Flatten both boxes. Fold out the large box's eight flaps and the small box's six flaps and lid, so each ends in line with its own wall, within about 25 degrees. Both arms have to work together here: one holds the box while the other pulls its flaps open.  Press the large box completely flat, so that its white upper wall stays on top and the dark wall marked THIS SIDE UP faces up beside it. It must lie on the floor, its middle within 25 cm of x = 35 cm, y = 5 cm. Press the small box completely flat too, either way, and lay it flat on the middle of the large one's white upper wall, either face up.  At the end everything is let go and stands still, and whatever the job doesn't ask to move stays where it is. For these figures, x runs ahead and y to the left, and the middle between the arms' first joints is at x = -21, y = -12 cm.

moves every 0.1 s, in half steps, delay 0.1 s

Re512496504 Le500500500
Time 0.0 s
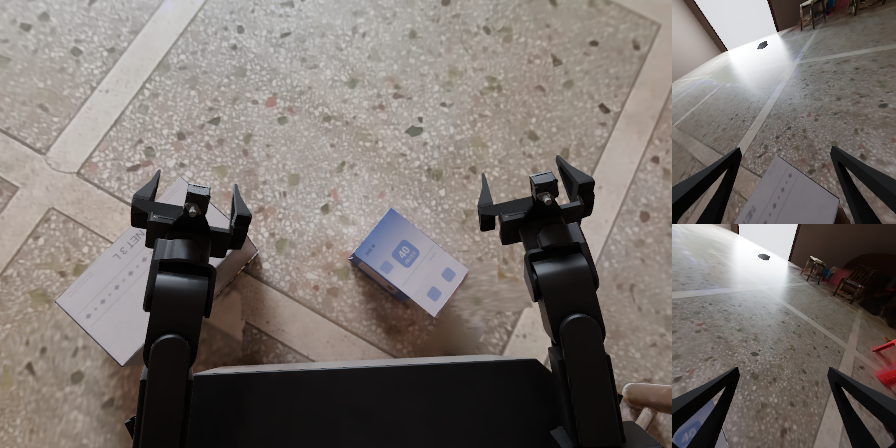C577 R570661306496534594594470515099e595658188 L457662303499536593595530489099e438658184

R496496531 L494502502492506501500
R493496530e515496537 L494502502492506501500e482494510
R492486553 L477492508491506505500
R489494563 L478494510484510503500
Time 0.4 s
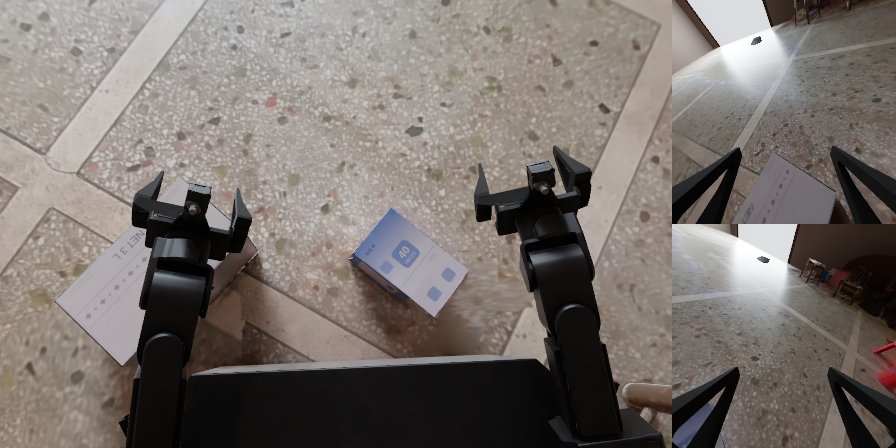C577 R569659311496533594594471515099e596658194 L458664303503543590594529483099e435657185

R494498551 L479486511493506504500
R490494552 L470486512489508506500
R482502554 L475496506476516504500
R474506555486500503500 L454486515476516510500
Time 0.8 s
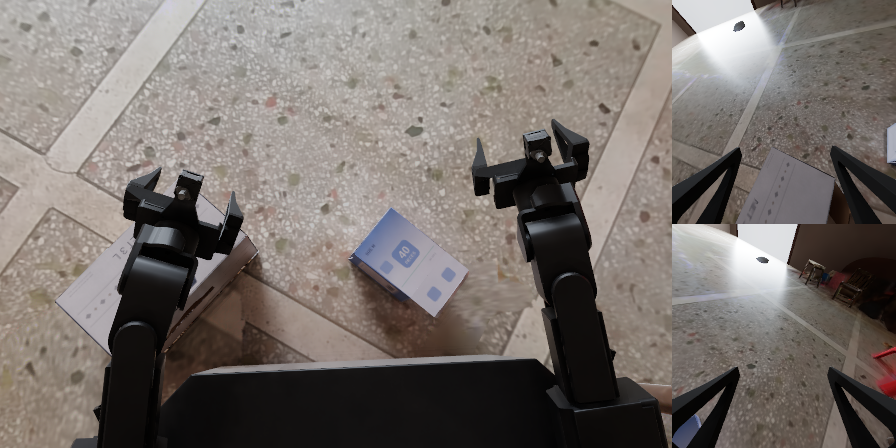C577 R568658320496533594594470514099e596657203 L456664303510553584592527472099e429655189

R474502541476498504500 L451486518476516510500
R472512511468496506500 L458496514473516507500
R471520495464496506500 L456500513471516508500
R468524479464494506500 L456498515471516508500
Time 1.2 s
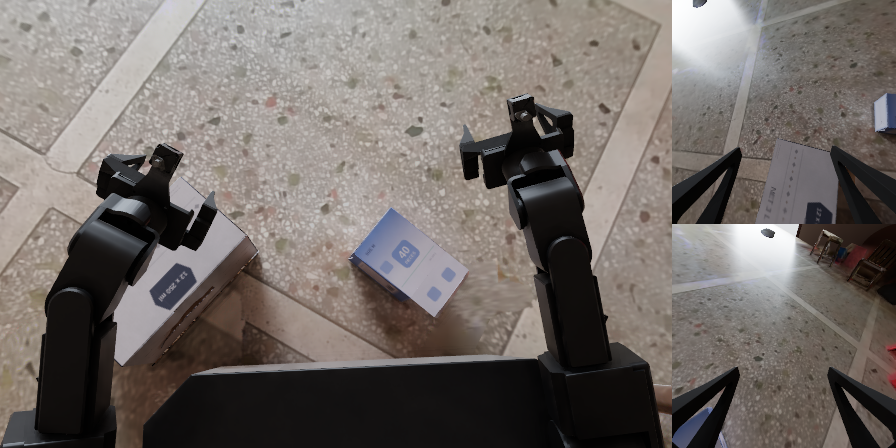C577 R564661325495551586594475521099e593657212 L450662304519569570586523454099e417648199

R466520473466494507500 L457498517471516508500
R468518468466496505500 L462502513471518508500
R469516470466494505500 L460504511471516508500
R467506477471494508500 L460504511473514507500
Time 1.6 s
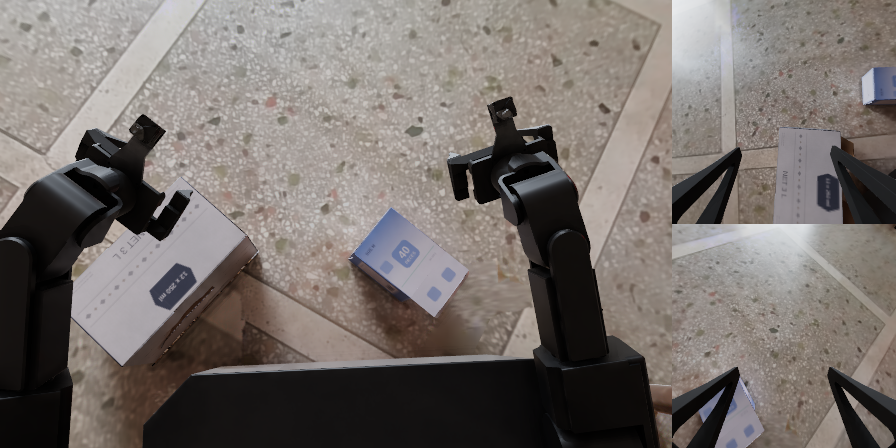C577 R559671316490576564594486531099e592657215 L443661306525584548576514437099e408638210

R475504483477496506500 L466504511477512506500
R476506485480496504500 L471504508480508504500e462446538
R485502492489498504500 L480504504489504504500e463452523
R484498497491498505500 L473504501490504508500
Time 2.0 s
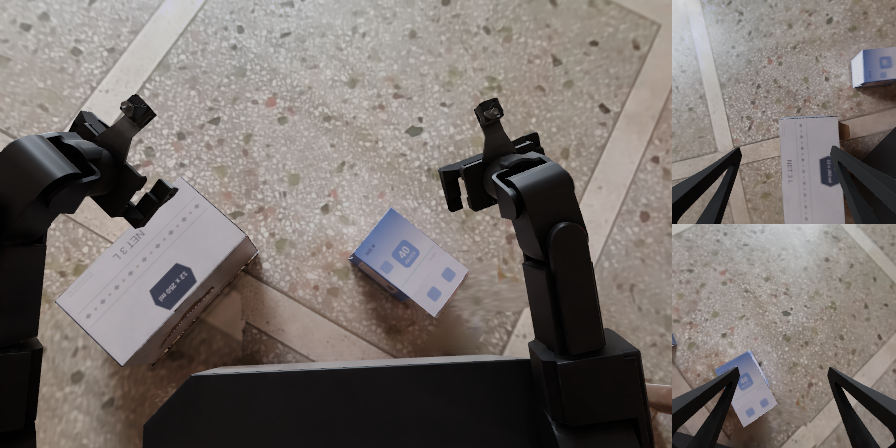C577 R557672312488584553594492534099e590656217 L440662307527589536571507430099e403632218

R484500495489498504500 L484504501491506503500
R484500495489498504500 L487502506491506503500
R484504495489498504500e505494515 L484500503488504502500e474454523
R485506494489498504500e510492516 L482500504490504501500e470446523
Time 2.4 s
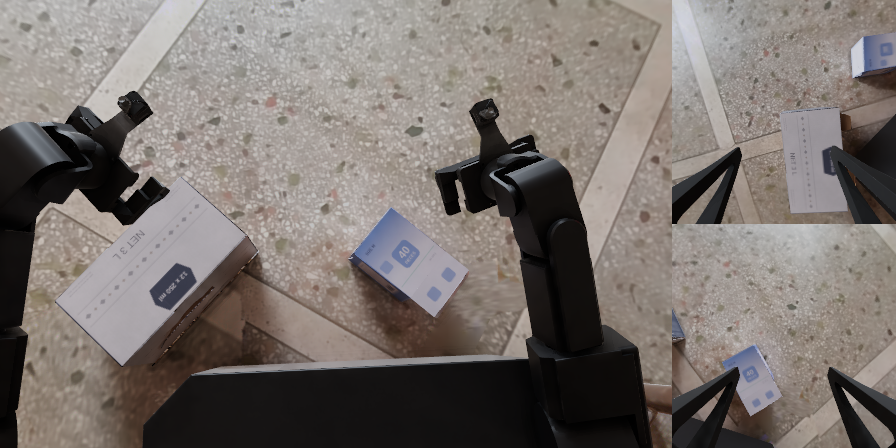C577 R554673310485588545594497535099e590656218 L439662308529592528568502426099e400625221

R489506493489496499500 L468500500490504508500
R506504498491500499500 L482502502492502503500
R505500503 L494502502
R504498507 L496502501e491482505
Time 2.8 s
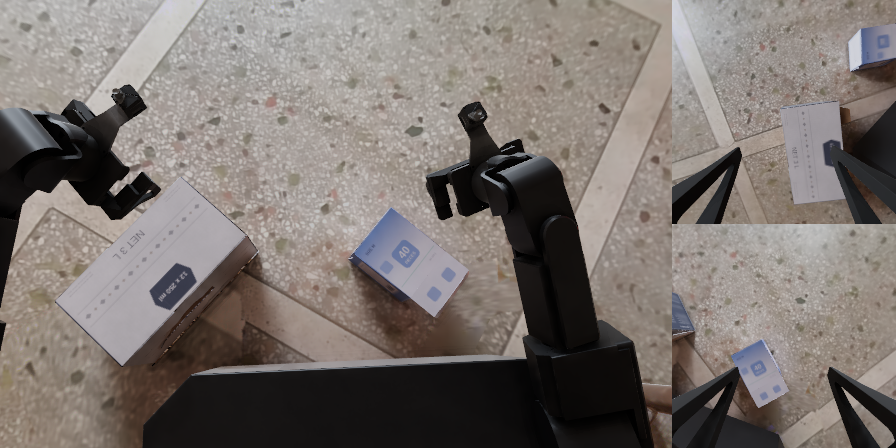C577 R552674308484590540593500537099e590656219 L435662308526594524566501425099e397620224

R504498505 Le491482505
R506498504 L489500499
R503498503e512494504 L492498501
R503498503 L496498501
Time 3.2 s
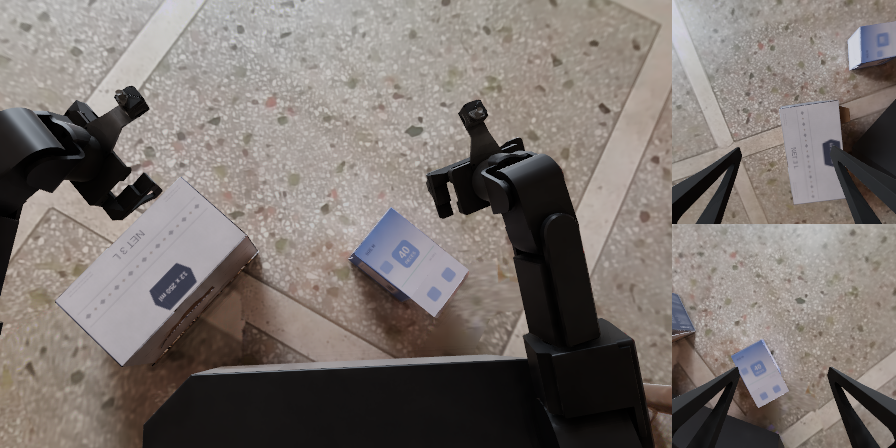C577 R552674308484590540593500537099e590656220 L436662308526594523565500424099e396618225

L496498501
L496498501
hold
hold
